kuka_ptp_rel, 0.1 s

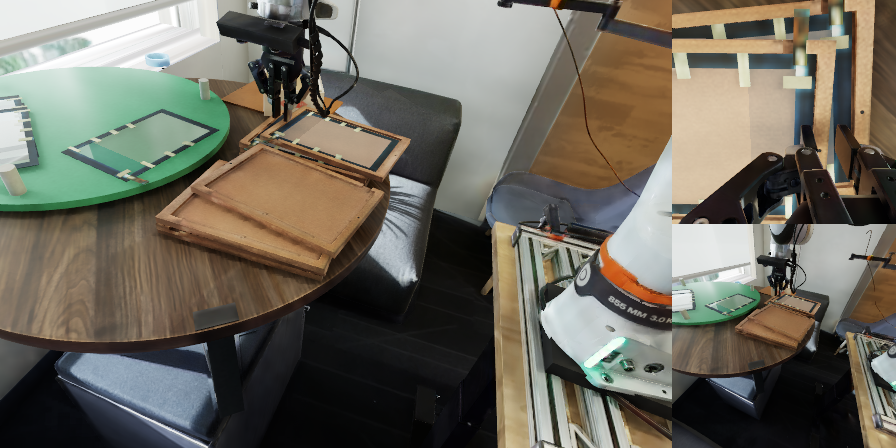R joints -5 22 -10 -106 4 127 77, 614 -147 65, -2 1 -100, 100 -6 -2, 22. Camera 295 485 391, 21 -74 -65, -93 -36 12

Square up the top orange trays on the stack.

PTP_REL {A1 -0.01, A2 -0.03, A3 0.02, A4 -0.01, A5 -0.01, A6 0.00, A7 0.06}
GRIP(22.5)
